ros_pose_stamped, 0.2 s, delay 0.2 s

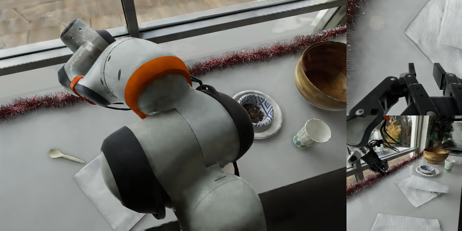R 590 169 113, -11 -51 -85, -82 -43 37, 33. Camera 144 92 826, 45 -2 -89, -5 -100 1
pose: {position: {x: 0.5902, y: 0.1693, z: 0.1132}, orientation: {x: 0.842, y: -0.464, z: 0.078, w: 0.262}}
gripper: {position: 0.0326}

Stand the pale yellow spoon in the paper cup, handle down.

pose: {position: {x: 0.5450, y: 0.3207, z: 0.0972}, orientation: {x: 0.749, y: -0.614, z: 0.105, w: 0.224}}
gripper: {position: 0.0323}
